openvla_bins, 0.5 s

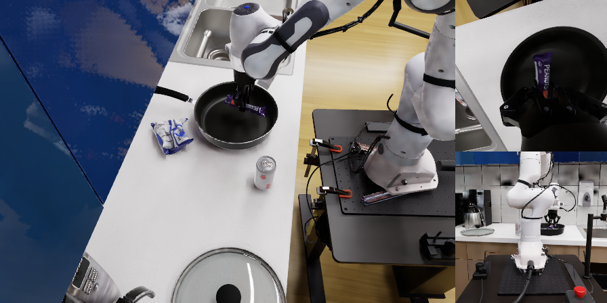R 57 -156 1162, 3 62 78, -41 72 -55, 32. Camera 898, 0 -60 -80

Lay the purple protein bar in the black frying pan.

128 138 141 128 128 128 164
